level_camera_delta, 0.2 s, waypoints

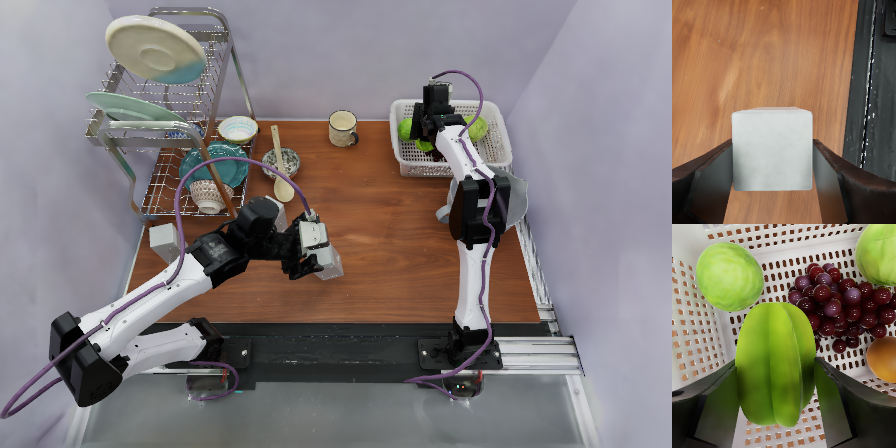R 282 833 766, 19 67 72, 98 -6 -20, 55. L -34 753 339, 84 51 20, 18 10 -98, 57. Camera 965, 1 88 48, 100 -1 0

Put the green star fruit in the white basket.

R487546505496480511460 L500500500500500500460
